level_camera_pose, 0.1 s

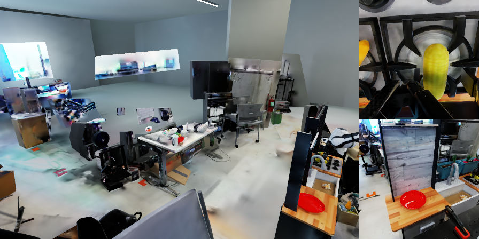R 1309 937 1523, -16 98 15, -68 0 -73, 58. Camera 992, 0 33 94, 100 0 0
R827734631484598515432500427058

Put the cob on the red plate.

R828735632483597516432500427058
